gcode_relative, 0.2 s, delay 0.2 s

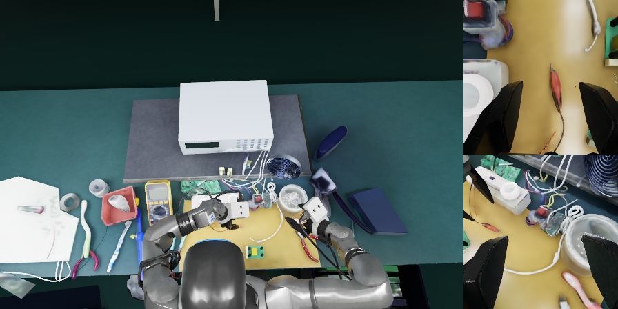R 232 -228 187, 58 57 -58, 62 -77 -14, 60. L 242 -49 82, -2 -49 -87, -100 0 3, 48. Camera 22 -18 1067, 43 -2 -90, -4 -100 0

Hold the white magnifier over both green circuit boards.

T1 G91 G1 X0.0 Y0.0 Z0.0 A0.0 B0.0 C0.0 S60.0
T2 G91 G1 X14.2 Y11.7 Z0.6 A-0.8 B0.0 C0.1 S48.3
